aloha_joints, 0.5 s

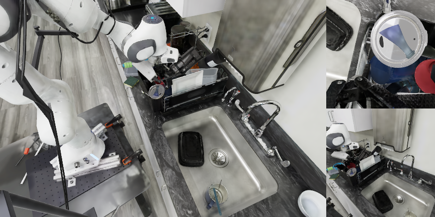R joints -10 -12 17 -149 7 144 -6, 450 54 208, 11 2 -99, -11 99 0, 88. Camera 120 -489 841, 32 51 -80, 85 -53 0
[-0.169, -0.210, 0.293, -2.606, 0.118, 2.508, -0.104, 1.00]

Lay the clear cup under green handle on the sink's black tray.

[-0.168, -0.164, 0.296, -2.632, 0.105, 2.575, -0.095, 1.00]
